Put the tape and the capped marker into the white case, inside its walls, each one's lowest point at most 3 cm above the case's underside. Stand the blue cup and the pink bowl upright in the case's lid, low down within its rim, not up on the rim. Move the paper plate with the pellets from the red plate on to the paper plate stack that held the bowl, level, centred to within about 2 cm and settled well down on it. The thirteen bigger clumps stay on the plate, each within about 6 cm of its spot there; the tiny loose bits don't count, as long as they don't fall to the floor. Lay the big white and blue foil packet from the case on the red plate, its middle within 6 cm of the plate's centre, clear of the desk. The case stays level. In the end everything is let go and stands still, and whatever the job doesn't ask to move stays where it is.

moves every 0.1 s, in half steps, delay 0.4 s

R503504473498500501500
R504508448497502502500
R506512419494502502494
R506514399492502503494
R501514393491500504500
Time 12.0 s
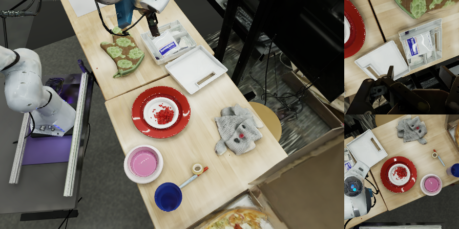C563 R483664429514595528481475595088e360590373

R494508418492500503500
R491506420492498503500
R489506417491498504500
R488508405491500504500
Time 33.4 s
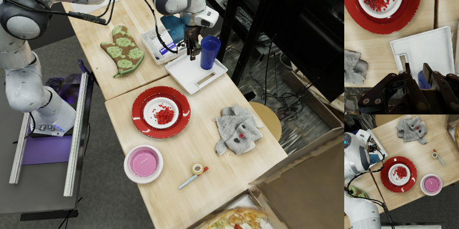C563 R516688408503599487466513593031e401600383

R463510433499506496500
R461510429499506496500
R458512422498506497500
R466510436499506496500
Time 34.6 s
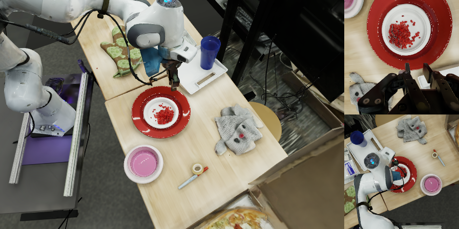C563 R498696378502598483476517596031e384593374

R471506432500504497500
R470506428499504496500
R467508420498504497500
R473506433
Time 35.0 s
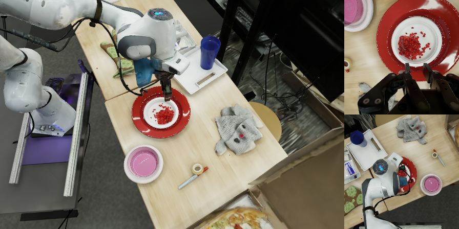C563 R491700367502598481481519596031e378591372

R472504431499502496500
R470504428499504496500
R466506419499504496500
R474504430
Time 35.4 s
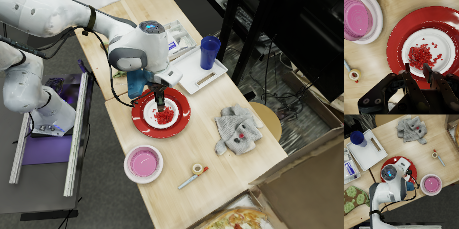C563 R485702356501598480484520597031e374591370

R473504428499504496500
R474504430498504497500
R475504429
R478502432498504497500
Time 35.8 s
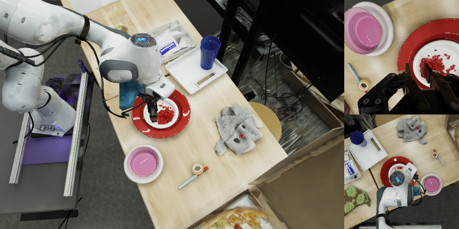C563 R479705346501598479487521597031e370591368

R488498449
R493494456
R496494464
R497494462499500496500
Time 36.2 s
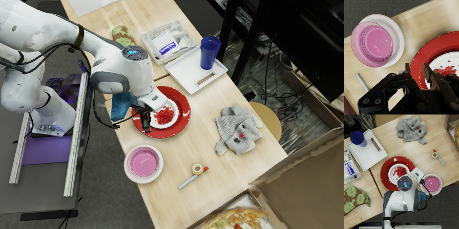C563 R474707338500597478490522597031e367590367

R499492464
R500492466
R502490469
R502490469500500497500
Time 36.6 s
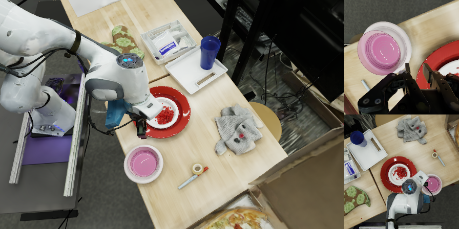C563 R471708333500597477491523597031e366590367

R502490469
R504490472
R507490475
R510488480
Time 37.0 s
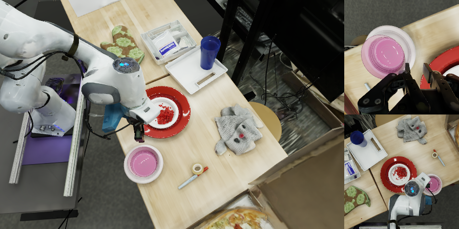C563 R469709330501597477493523597031e365590366

R511488482
R513486483
R513486483
R511488485
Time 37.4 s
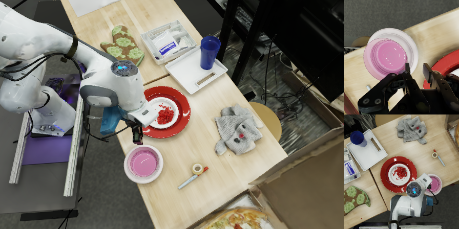C563 R468710328500597477493523597031e364590366

R511490487
R510492493
R506496498
hold
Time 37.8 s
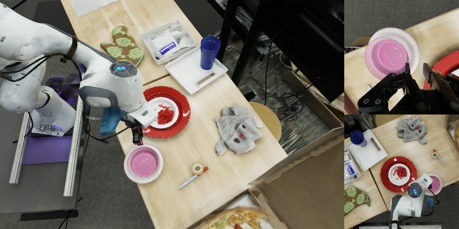C563 R468709327502597477493523597031e364590366

hold
R500504503
R500504503
R500504503
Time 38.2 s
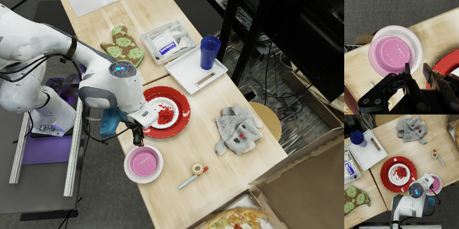C563 R469708326503597477493523597031e364591366

R500504503
R500504503
hold
hold
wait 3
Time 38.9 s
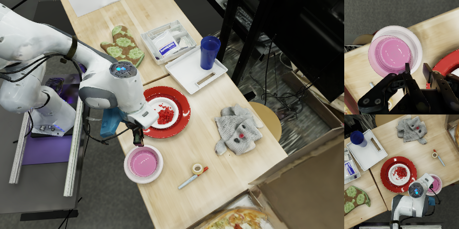C563 R469708326502597477492523597031e365591366

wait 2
R499518496
R501538492
R502560486
R506574481
R505570479
R503558480
R501540484
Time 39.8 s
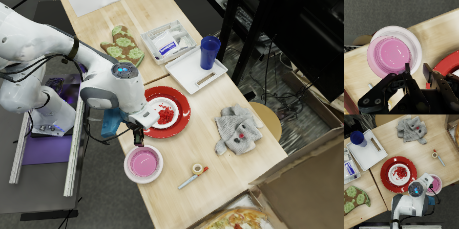C563 R469711326500597477492523597031e367591366

R501526487498502494500
R500512490498502494500
R501506492498502494500
R501504492500502493468
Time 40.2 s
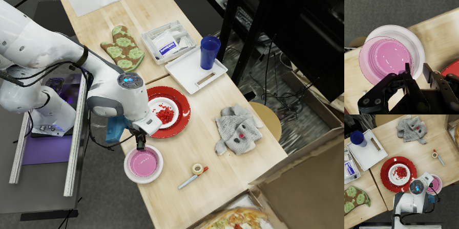C563 R469720324499597477491523597031e374591365

R501504492500500493468
R500504493500500493472
R498504494498500494483
R496504498499502496493
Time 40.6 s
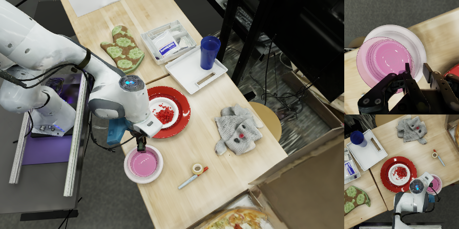C563 R469721324499597477492523597029e376591365

R494504502
R494504502
R494504502
R494504502
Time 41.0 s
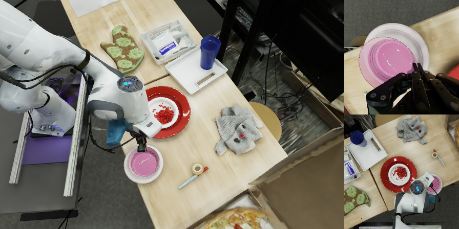C563 R470721323501597476493524597004e376591365

R494504502
R494504502
R494504502
R494482502
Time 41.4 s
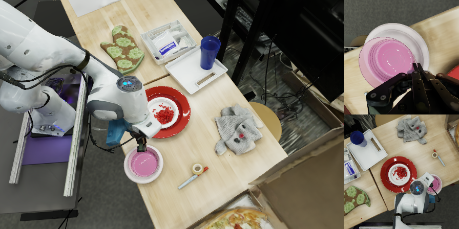C563 R470721323502597476493524597004e375591365

R494460502
R494432502
R492406503
R491418504
R490438507
R490464510504496505496
R491482511502496506496
R493490510503496508496
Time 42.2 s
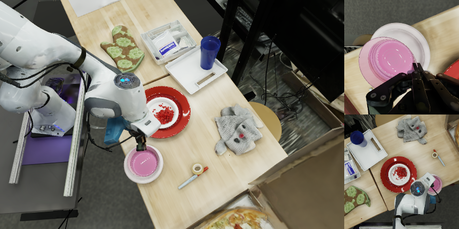C563 R471715322503597475495525597004e372591365

R494490512503496508496
R497490510504498505496
R500490507
R501492504
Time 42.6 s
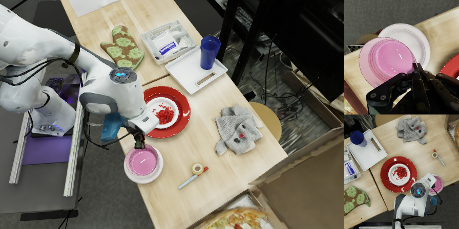C563 R470710322503597475494525597003e367591365

R501496504
hold
hold
hold
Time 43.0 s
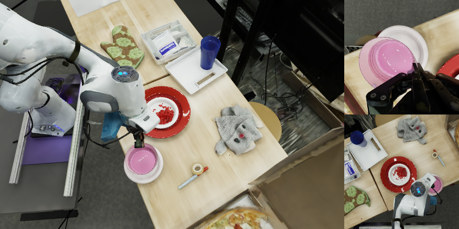C563 R470709323501597476493524597003e367591366

hold
hold
R508498524500498500497
R519494550500494500497
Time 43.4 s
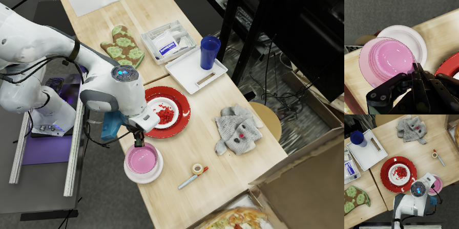C563 R470709323502597477493524597003e366591366

R528494576500492500497
R533492590499492498497
R534494594499492498497
R524496564
R523498562498498501497
R526498563498498501497
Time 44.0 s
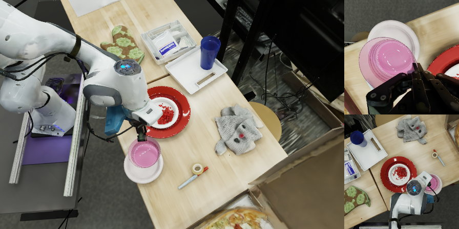C563 R472708330502597477489523597003e367591366

R533500575498496501497
R529504560
R532508564497498500497
R534510567498496501497
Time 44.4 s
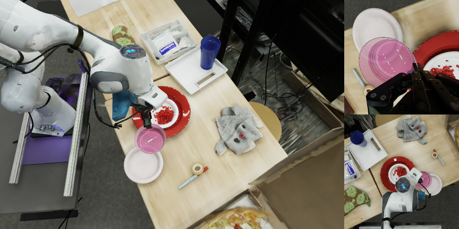C563 R476707344504597477484523596003e368590368

R539510578498494501497
R533510562
R534510564498498501497
R537512567498498501497
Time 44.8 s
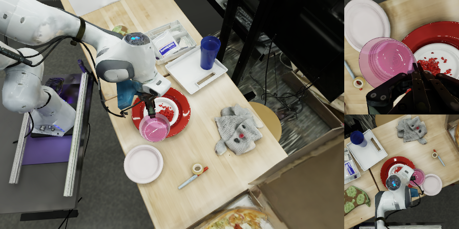C563 R480707354505597477480523595003e369590369

R539510578498496501497
R535510561
R535512566498498501497
R538512569498496501497
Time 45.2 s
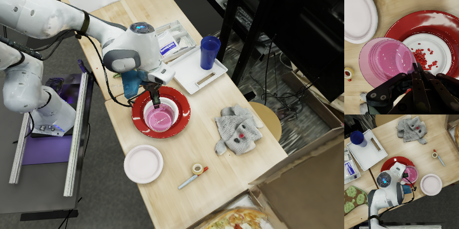C563 R483707364506597478476523594003e372591371

R540512579498496501497
R533512562
R535514566498498501497
R538514569498496501497
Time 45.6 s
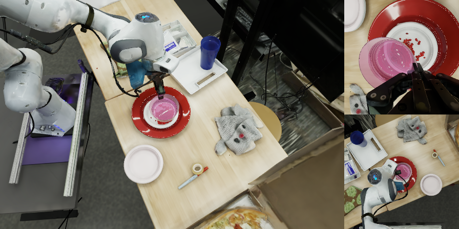C563 R487707376507597478472523593003e376591373

R543514580498496501497
R536514563
R538514566498498501497
R541516569498498501497
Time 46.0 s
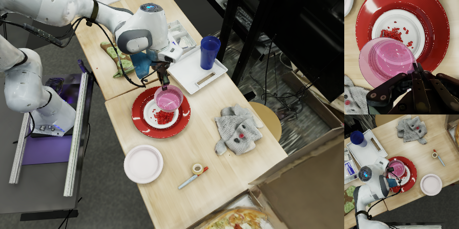C563 R491707386508597478468523592003e380592375

R543514580500496500497
R537516565
R537516567498498501497
R539516571498496501497
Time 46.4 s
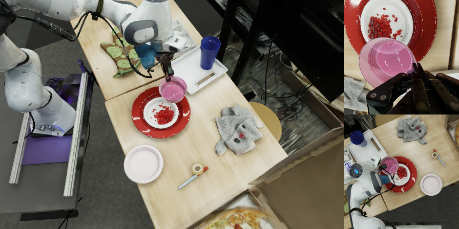C563 R495707398509597478464524590003e386593378

R544516581498496501497
R537516565
R539518568498498501497
R542518571498496501497
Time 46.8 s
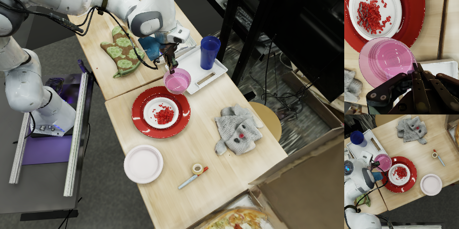C563 R499707409510597479460524589003e390595381

R546518580498496501497
R540518562
R539532561498498501497
R538544552
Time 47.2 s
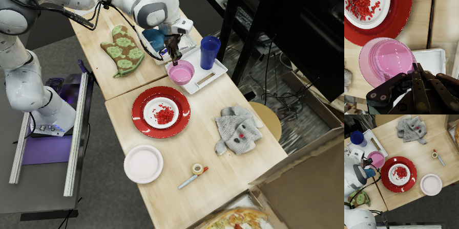C563 R503707420511597479456523587003e396597385

R535548544497500500497
R528556529
R525556514
R524554502
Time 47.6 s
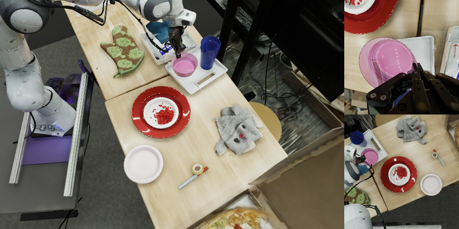C563 R506708430511597480453523585003e401600388

R523548498
R523542498498502494497
R523534498500502493497
R525532497500502493497
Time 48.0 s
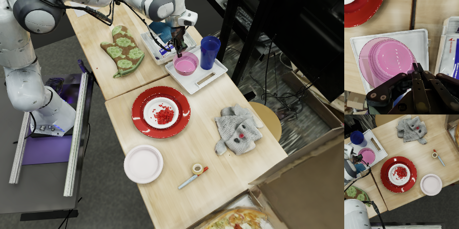C563 R507714434509598480452522585003e405603391

R525532497500502493497
R524536495500502493497
R524538495500502493497
R522534494499502491497
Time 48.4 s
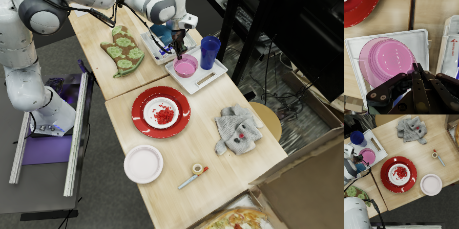C563 R507717434508598480452522585003e407605392

R522528494499502491497
R522522494499502491497
R520520493500502493497
R520518493500502493497
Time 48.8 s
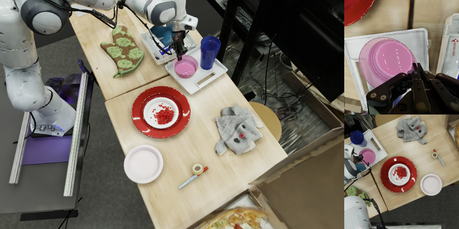C563 R507719435508598480452522585003e408605392

R520518493500502493497
R517518493
R511514495
R505508496
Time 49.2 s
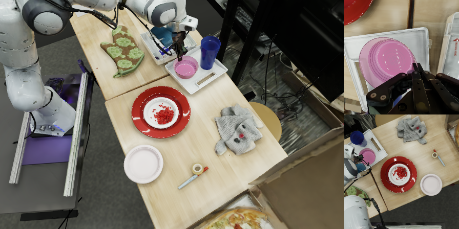C563 R508720435509598480452522585003e408606392

hold
hold
R497496500
R497496500
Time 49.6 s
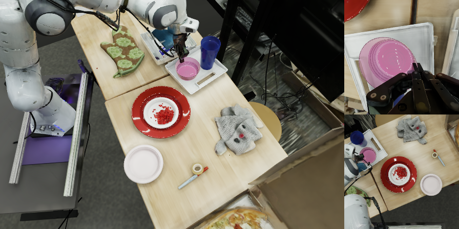C563 R510722434511597479454523585003e409606392

R497496500
R497496500
R497496500
R497496500
R497496500
R497496500
R497498500
R497498500
R496500498
R496500498
R496502498
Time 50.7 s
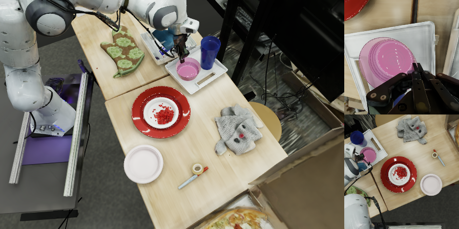C563 R510722434512597480454524586003e409606392

R496500498
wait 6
R498476507498500501515
R494450512498500501515
R488424501498508501516
R485406489498518501506
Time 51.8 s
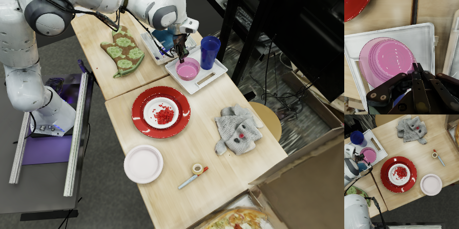C563 R510722434511597480454523586003e409606392

R481422464498532501505
R480444445498544504500
R477472428498550504500
R477492418498554504500
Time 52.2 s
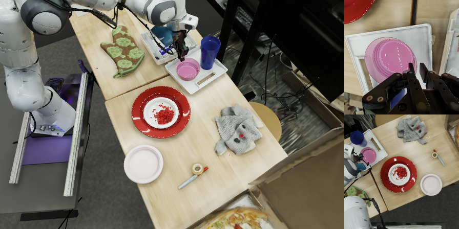C563 R509714433512597478455525586021e406604391

R476504416500556503500
R473508423500556503500
R471508422500556503500
R471508422500556503500
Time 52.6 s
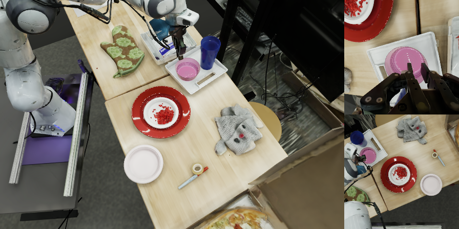C563 R507706425508596475472527592023e402601389

R471508422500556503500
R472508424500556503500
R473510426500556503500
R474512430500556503500
